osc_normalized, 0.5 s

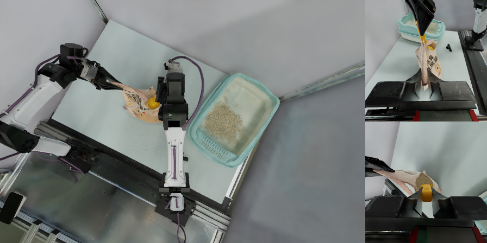R 452 -5 259, 38 62 -69, 47 -77 -43, 21. L 403 167 251, 19 -97 -18, -98 -19 0, 15. Camera 313 -176 907, 11 4 -99, 44 -90 1

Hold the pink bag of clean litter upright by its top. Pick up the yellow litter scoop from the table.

[-0.069, 0.043, -0.009, -0.041, -0.184, -0.038, 1.00, 0.002, 0.003, -0.001, 0.000, 0.000, 0.000, 1.00]
